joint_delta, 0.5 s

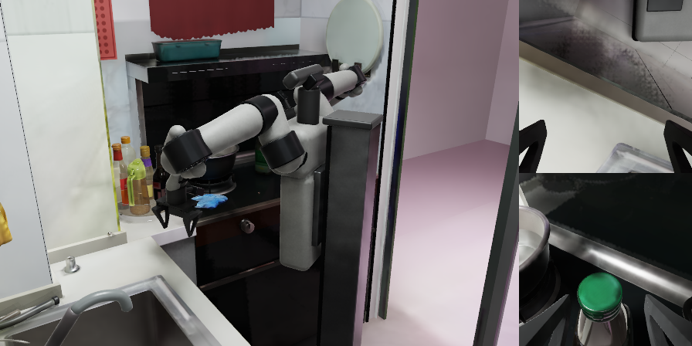R joints -56 97 -76 -79 94 -16 -34, 457 -595 236, 93 6 -36, 6 -100 -2, 57. L joints -61 73 -76 -142 -3 56 -57, 356 173 96, 4 -1 -100, -100 3 -4, 89. Torso joints 569. Base. Camera -454 1157 725, 45 -82 -34, -88 -48 0

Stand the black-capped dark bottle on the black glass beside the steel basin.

R445539496417458526497501
